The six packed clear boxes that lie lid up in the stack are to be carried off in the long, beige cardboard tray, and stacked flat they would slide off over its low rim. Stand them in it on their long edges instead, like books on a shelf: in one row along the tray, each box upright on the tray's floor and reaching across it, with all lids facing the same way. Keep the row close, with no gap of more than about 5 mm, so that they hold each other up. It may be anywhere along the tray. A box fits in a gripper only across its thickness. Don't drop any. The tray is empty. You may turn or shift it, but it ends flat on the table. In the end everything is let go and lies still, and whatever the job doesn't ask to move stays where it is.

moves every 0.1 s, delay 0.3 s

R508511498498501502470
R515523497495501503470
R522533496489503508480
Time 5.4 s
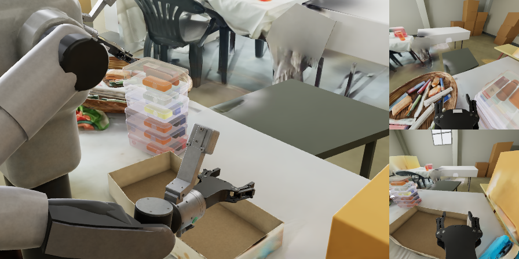C530 R521654456555526579582503443071e416607376 L456656610574558533542498409071e360645527

R525538496484505512495
R525536498481505513500
R525534500480505515500
R520527503480504515500
R517522505480504514500
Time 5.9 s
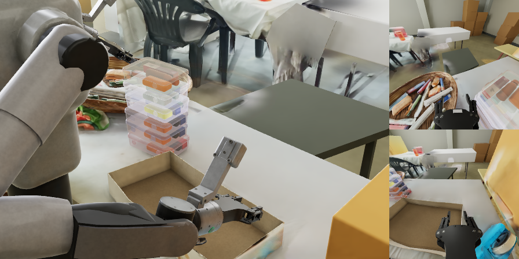C530 R530671452554550568577505436041e425613374 L456656610574558533542498409071e360645527

R510514506481504513500
R507508507483504512500
R503502509489503508500
R501499509494502504500
R499499505498501502500e511502503
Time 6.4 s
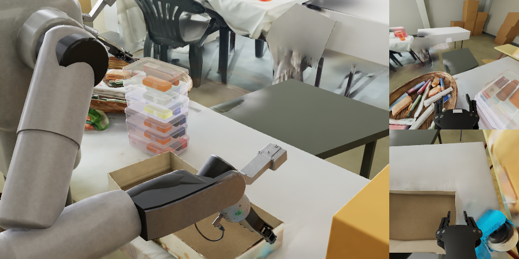C530 R536686450538585537568502427041e447623375 L456656610574558533542498409071e360645527

R501499503
hold
hold
hold
hold
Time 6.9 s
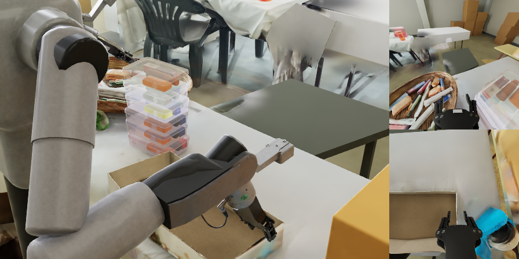C530 R536686452533590530566501425041e455629379 L456656610574558533542498409071e360645527

R503505502500500500495
R505511504500500500495
R507520507499500500486
R509526509500500500489e519498501
R508522509500499500488e519495499
R507518503498499500493
R504508503500500500476
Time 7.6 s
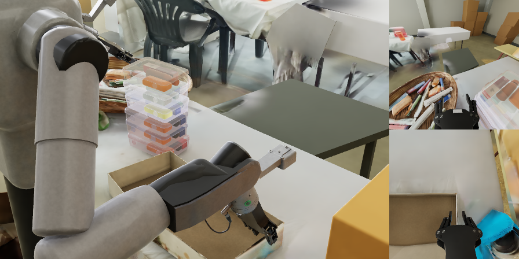C530 R538692454533590530566501425030e458630380 L456656610574558533542498409071e360645527

R502502501500500500479
R500500501500500500491
hold
hold
hold
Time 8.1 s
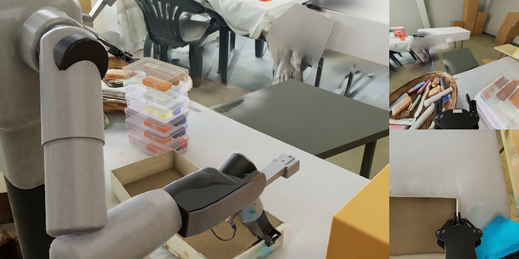C530 R541698456533590529567500426002e463629380 L456656610574558533542498409071e360645527

R501500505500498500499
R504500509500496500499
R508500520500492500499e533489500
R512500529500488500499e544485503
R516500537499484499499
R517499545500482499498
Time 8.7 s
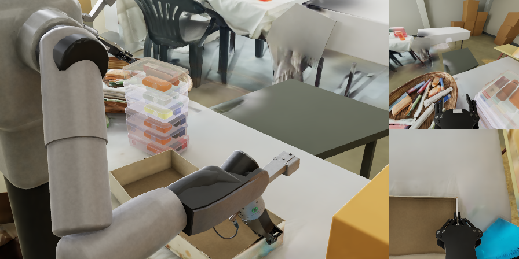C530 R542698459531590531570500428002e467629381 L456656610574558533542498409071e360645527

R515499549500480500498
R514499550500480500499e548489533
R500500500500500500499
R500500500500500500498
R492509500498496502499
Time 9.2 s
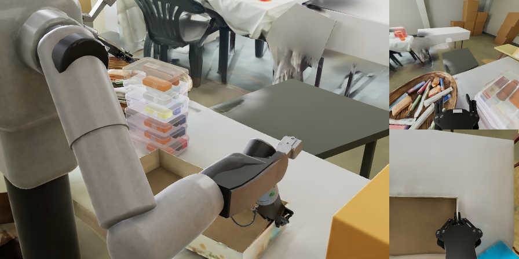C530 R547698473525590537583500444003e483624384 L456656610574558533542498409071e360645527

R498502508500497501499
hold
Re496504501
Re496504501
hold
